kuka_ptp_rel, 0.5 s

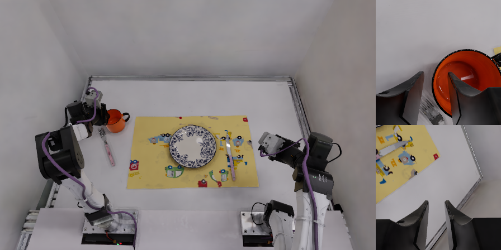R joints -19 38 44 -45 -38 -73, 237 -302 240, 78 39 -49, 63 -45 63, 23. L joints 20 106 55 17 26 16, 459 403 79, 85 -15 -51, -17 -99 1, 34. Camera -136 -9 965, 52 2 -85, 1 -100 -1

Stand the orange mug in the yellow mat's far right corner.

R: GRIP(22.5)
L: PTP_REL {A1 0.02, A2 0.06, A3 -0.04, A4 0.06, A5 0.01, A6 0.01}
L: GRIP(34.3)
